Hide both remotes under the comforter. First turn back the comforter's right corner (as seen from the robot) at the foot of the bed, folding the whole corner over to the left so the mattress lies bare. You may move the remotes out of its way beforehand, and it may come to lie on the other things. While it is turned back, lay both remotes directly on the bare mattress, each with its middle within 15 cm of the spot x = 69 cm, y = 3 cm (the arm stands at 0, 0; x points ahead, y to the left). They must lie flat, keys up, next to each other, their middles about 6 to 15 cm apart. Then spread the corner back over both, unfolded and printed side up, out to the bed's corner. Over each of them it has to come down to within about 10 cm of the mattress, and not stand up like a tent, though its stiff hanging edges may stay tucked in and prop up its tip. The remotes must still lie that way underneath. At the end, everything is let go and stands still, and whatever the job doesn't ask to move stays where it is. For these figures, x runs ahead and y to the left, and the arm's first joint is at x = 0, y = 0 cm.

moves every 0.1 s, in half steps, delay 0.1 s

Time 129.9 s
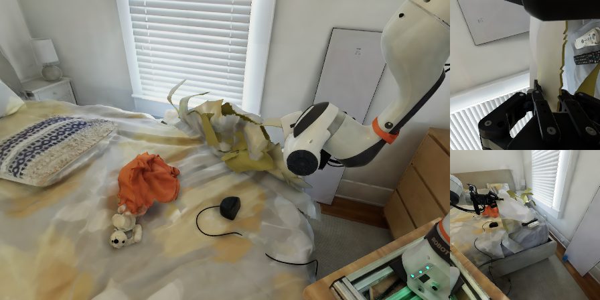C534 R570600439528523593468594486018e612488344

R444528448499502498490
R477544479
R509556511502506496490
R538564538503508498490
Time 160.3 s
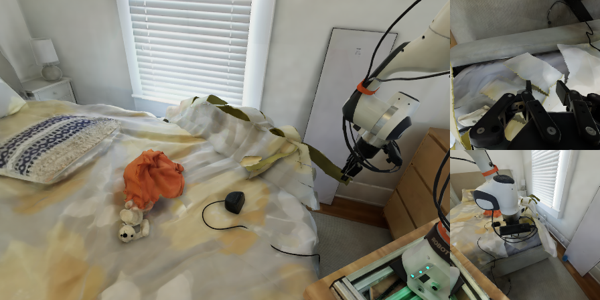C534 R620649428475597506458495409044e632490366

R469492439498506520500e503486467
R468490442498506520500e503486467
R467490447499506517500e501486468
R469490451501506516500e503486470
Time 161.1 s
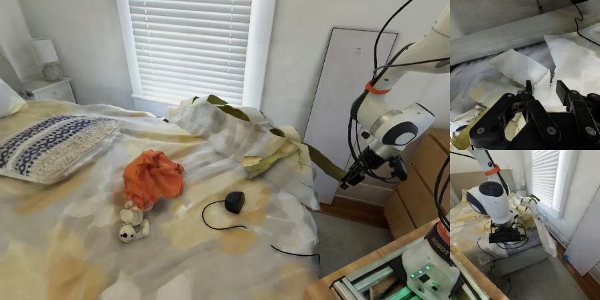C534 R616651418464593509451490413044e632489363

R474486469502502511500e504488472
R475486471502500511500e505488473
R477486474502500511500e505490473
R478486476501500509500e504490476
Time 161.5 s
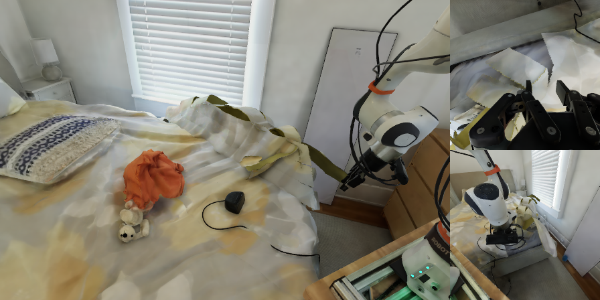C534 R615651416463592511450490414044e632489363

R480486479501498509500e504490476
R481486481500498507500
R481486481500498507500
R481486481500498507500
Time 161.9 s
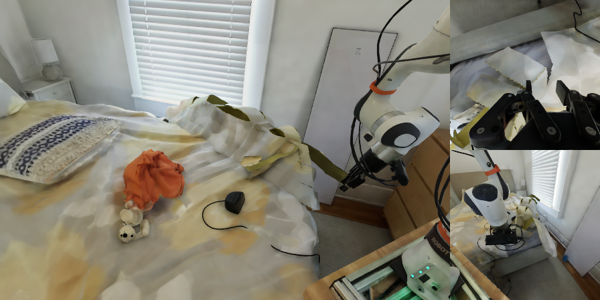C534 R615651415462592511450490414044e632489362

R485488483499500506500
R491490489
R497494495
hold
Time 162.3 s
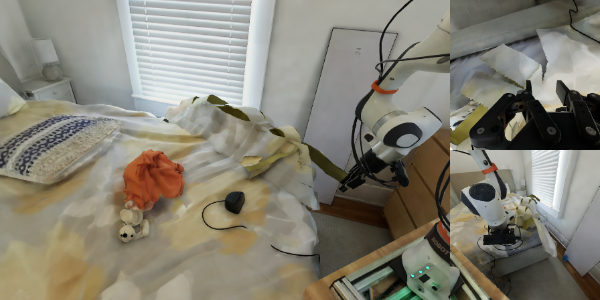C534 R613649413459591511451488414044e632488360

hold
hold
hold
hold
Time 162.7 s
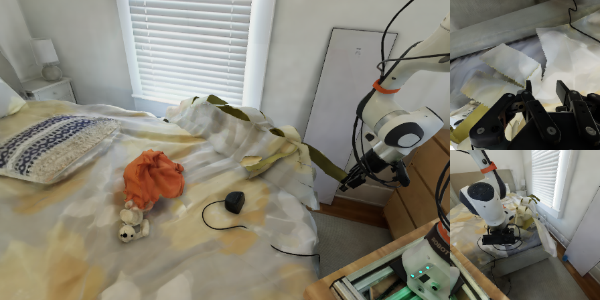C534 R613649413459590511450488414044e633488359

hold
hold
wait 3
R500532500504494502490
R500562500507490507490
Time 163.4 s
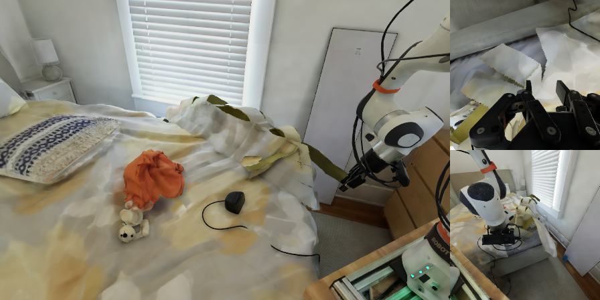C534 R612649413459590511450488414042e632488360

R501590502511486510484
R506610506512486511490
R512618511512486511483
R513622513514486510490
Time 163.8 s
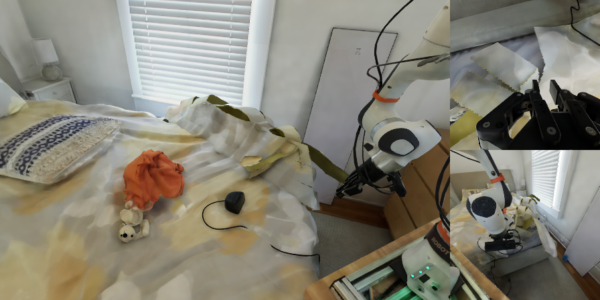C534 R611658411453587512456488411022e629493370

R510622515515486509483e296638585
R505622516517484508490e216684543
R496624519517482501490e212698522
R495628527518480496500e233710507
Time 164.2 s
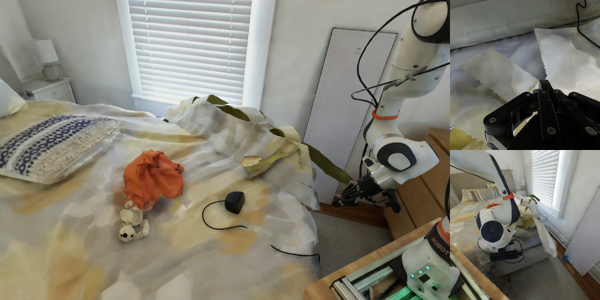C534 R609670410444581513458486410003e616506382

R496630531517480489500e283702496
R496628528511484488500
R494616525506492491500
R490602525506498494500e431628499
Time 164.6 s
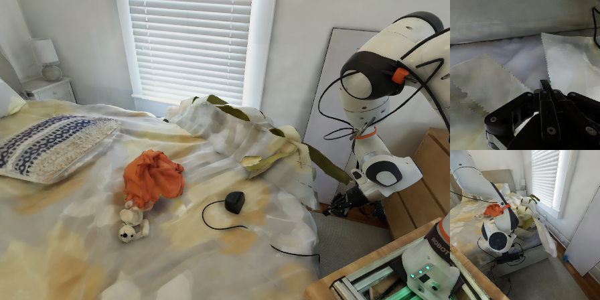C534 R605686411443582513466491406000e586528381

R483594525e443616491
R475590520
R470594512
R469592507e450606470
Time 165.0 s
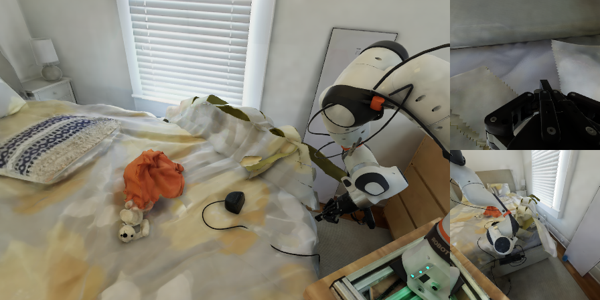C534 R600697414444582513467493406000e578543380

R483572506e453594463
R495552496
R500536486
R506522482e463550448
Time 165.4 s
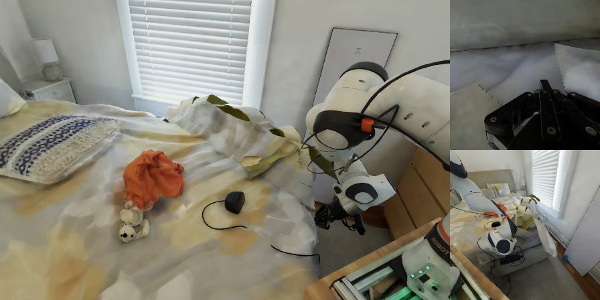C534 R595706414444582513467492406000e572553375

R504514481e463544445
R507510477
R511508472
R513504475e473530449
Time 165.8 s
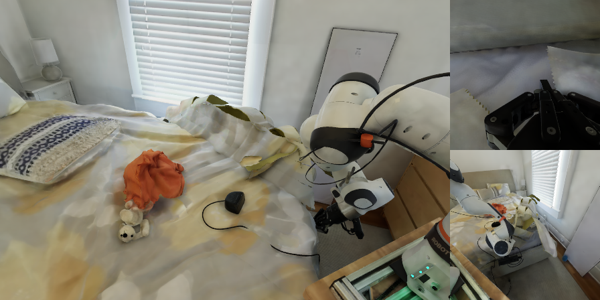C534 R593708410444582512468492406000e567557369

R513500480504504500500e476528451
R514500482
R516502480
R515502483
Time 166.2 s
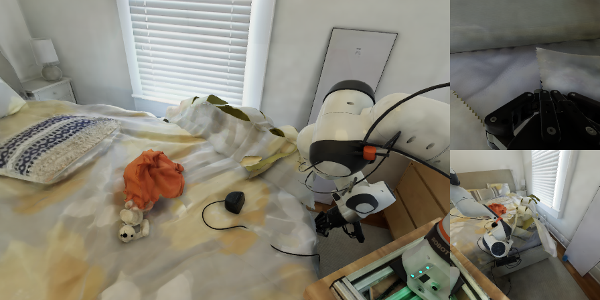C534 R592708407444582512468492406000e564560363

R514500484504504500500e487518468
R514500489504504500500e490516473
R516502492503504498500
R517504497503504498500
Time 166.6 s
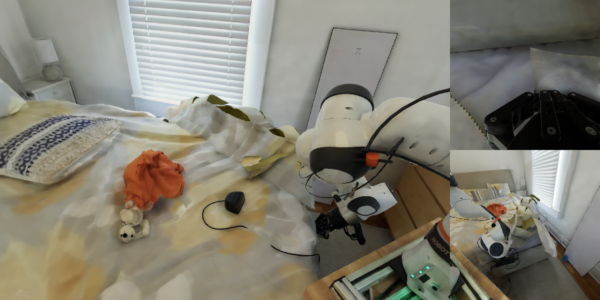C534 R592708405444582512468492406000e563561359

R517502501505504497500
R518502503506504499500
R518502503506504499500
R516502499
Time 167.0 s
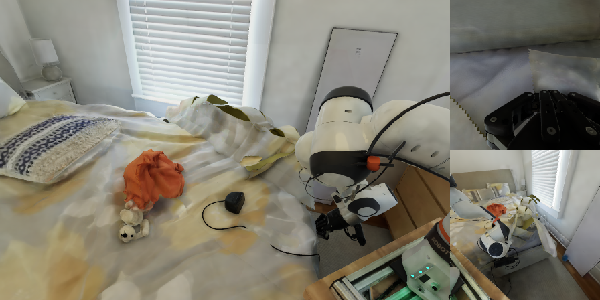C534 R592708405444582513467492406000e562562358

R511502498
R502502496
R498502497
R496500498
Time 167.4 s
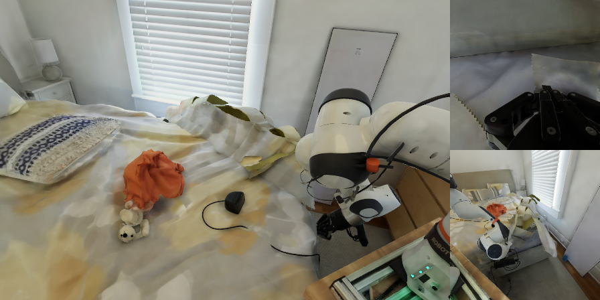C534 R594708405445582515465494406000e562563357

hold
hold
hold
hold
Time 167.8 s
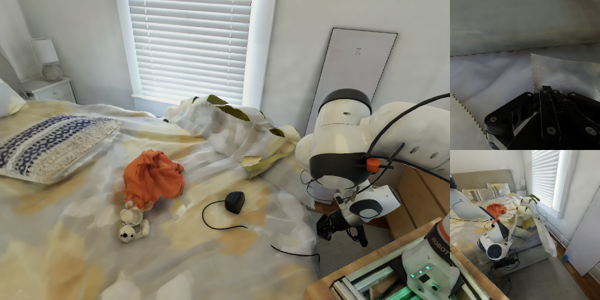C534 R594708404445582515466494406000e562563358

R525488513
R550476523
R572466535
R588462542
R579468540489510505500
R567474539480518510500e533514571
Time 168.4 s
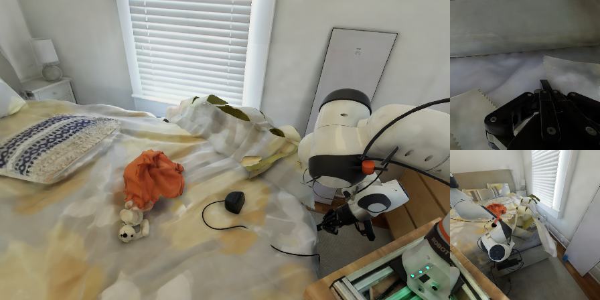C534 R603703409445582517465496406000e563564361

R550482535470530516514e540504583
R541486536464536518505
R535490537461540520500
R533490541461540520500
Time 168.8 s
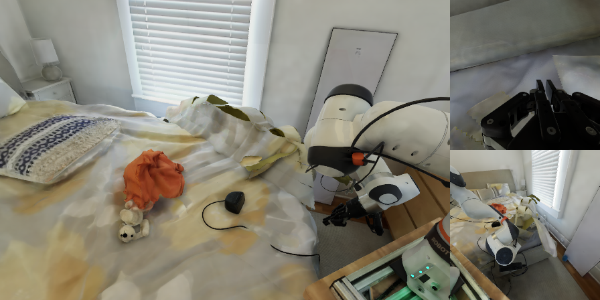C534 R611699414441579516453483413008e568565371

R531490542459542521507e566486593
R534490543459542521506e571482590
R532488544460542523507
R530484547461544524500
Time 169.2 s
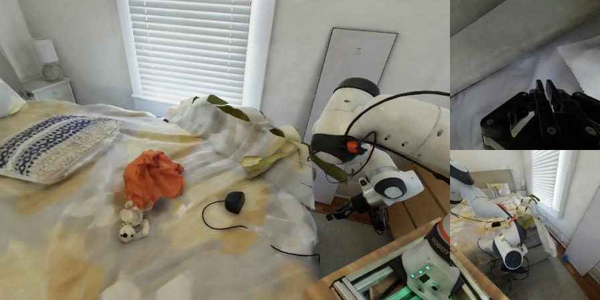C534 R616698419437576515440465429012e575564381

R527482547461544524506
R524482546460542523500
R521482548460542523506
R518482548460542523500e568472556
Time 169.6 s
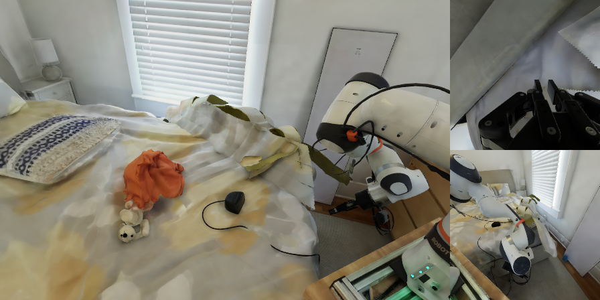C534 R620696425433572518431448450018e584563391

R516484552460542523505e569470554
R515484554460542523500
R511486559460542523500
R508488561460542523500
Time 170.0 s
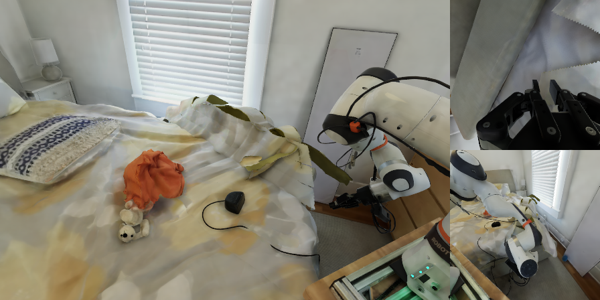C534 R623695433430568521429434475024e591561397

R501492563458542524504
R497494563458542524500
R497496563458542524506
R498498565459542521500
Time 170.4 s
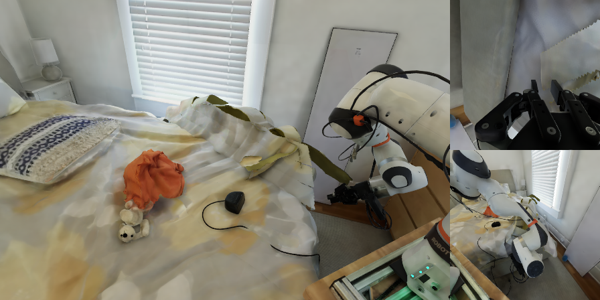C534 R623693442427563526435424501028e597560401

R501500566459542521500
R499500567458542519500e559470527
R496502566459542521505e555472524
R494502563459542521505
